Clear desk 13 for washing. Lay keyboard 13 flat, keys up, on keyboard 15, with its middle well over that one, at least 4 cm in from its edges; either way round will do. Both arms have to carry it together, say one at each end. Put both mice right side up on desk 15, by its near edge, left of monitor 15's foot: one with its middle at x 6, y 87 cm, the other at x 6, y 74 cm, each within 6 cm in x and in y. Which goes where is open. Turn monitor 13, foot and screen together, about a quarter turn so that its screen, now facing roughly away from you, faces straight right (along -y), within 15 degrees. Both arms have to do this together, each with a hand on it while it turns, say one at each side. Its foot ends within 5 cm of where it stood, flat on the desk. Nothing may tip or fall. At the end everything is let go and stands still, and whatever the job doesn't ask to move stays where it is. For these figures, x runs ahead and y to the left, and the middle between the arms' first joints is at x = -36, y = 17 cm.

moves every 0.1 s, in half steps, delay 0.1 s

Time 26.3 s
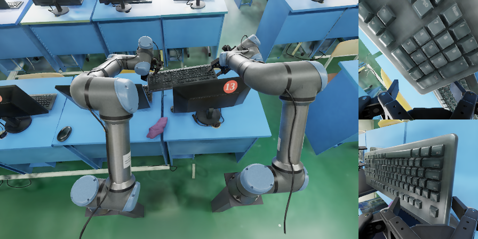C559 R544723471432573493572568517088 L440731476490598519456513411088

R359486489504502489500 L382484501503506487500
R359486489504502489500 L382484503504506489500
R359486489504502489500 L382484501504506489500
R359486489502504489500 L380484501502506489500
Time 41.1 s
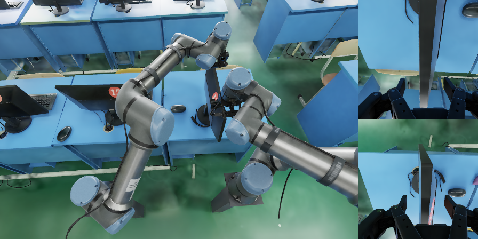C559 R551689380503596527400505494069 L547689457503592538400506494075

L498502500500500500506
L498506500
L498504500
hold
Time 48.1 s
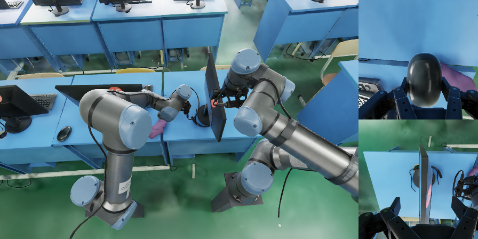C559 R551669377503596527400505494087 L472751407462592513503515401058

L365494435502496498490
L363500441
L364504445499496496490
L360508450499496496490
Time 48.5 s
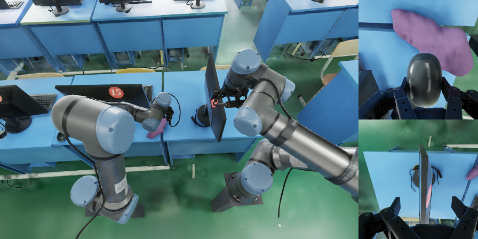C559 R551669377503596527400505494087 L447750395463592514505516401058

L357508455499494494490
L356510465497496495490
L355512472497496495490
L355512480497496497490
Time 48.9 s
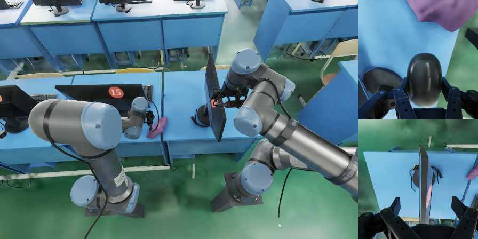C559 R551669377503596527400505494087 L421752388466593511508515402058

L353512484497494497490
L353512493495494495490
L354514494494494493490
L354516496495494495490
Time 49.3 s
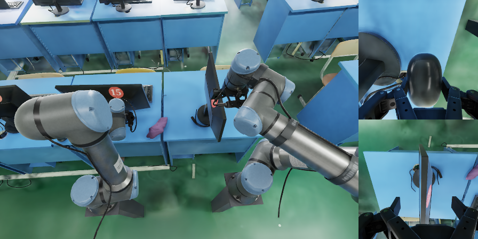C559 R551669377503596527400505494087 L394754386468595508512513402058

L354516496495494495490
L355518502493494495490
L354518507494496493490
L365524510495496495490
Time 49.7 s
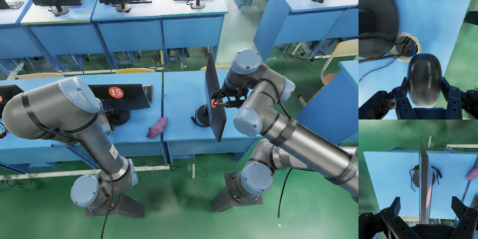C559 R551669377503596527400505494087 L367757386471596504517509402058

L373526511495496495490
L406532512495496497490
L428536509495496497490
L464538506
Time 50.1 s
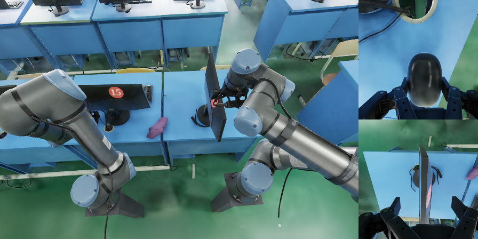C559 R551669377503596527400505494087 L346762388474597500519505402058

L478536505
L496532501
L498526500
L500514500
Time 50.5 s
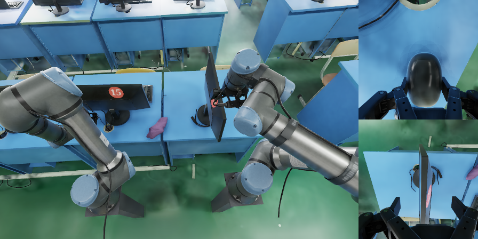C559 R551669377503596527400505494087 L342768389474597499520504402058

L500506500
hold
hold
hold
L502500498500500500530
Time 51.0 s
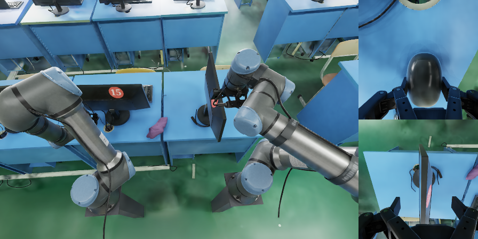C559 R551669377503596527400505494087 L342769389474597499520504402058

L502498498500500500530
L502494500500500500530
L502490500500500500521
L504480499500500500508
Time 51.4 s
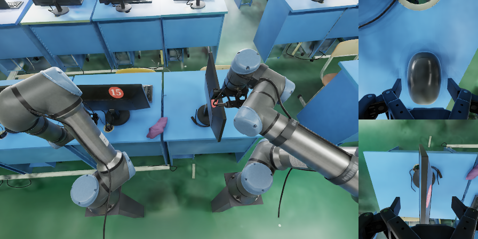C559 R551669377503596527400505494087 L342769389474597499520504402084

L506468499
L509448496
L510434492
L510424490
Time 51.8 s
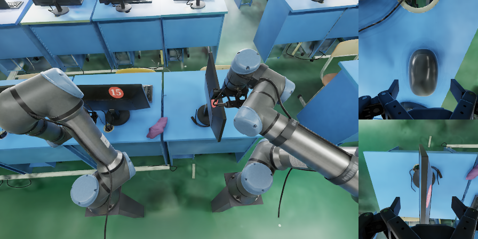C559 R551669377503596527400505494087 L343762388475597499520504402087

L510424490
L509440492
L507456492
L503480495
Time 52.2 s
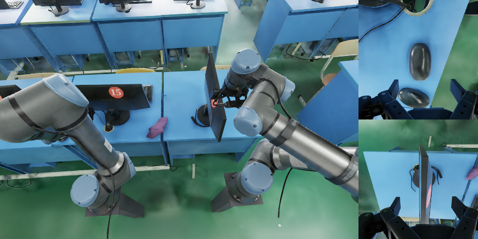C559 R551669377503596527400505494087 L345750387474597499520504402087

L502490498
hold
hold
hold
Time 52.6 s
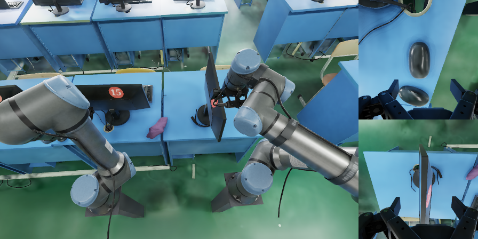C559 R551669377503596527400505494087 L345748386474597499520505402087

hold
hold
hold
hold
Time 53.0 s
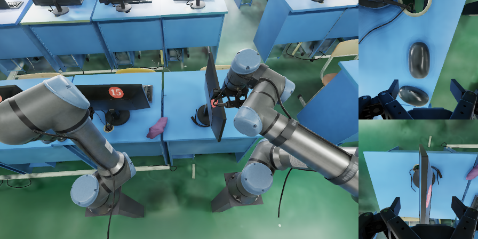C559 R551669377503596527400505494087 L345748386474597499520504402087

hold
hold
hold
hold
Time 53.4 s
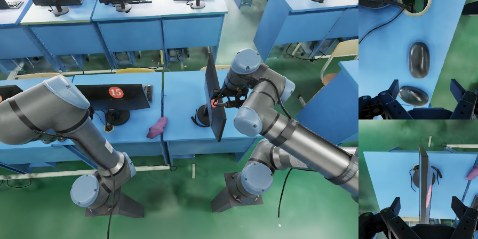C559 R551669377503596527400505494087 L345748386474597499520504402087

hold
hold
hold
hold
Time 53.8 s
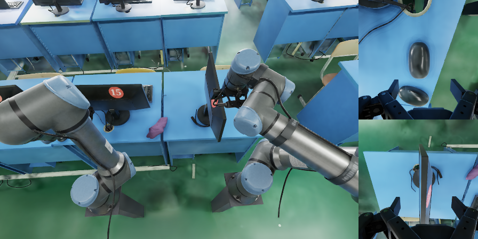C559 R551669377503596527400505494087 L345748386474597499520504402087

done
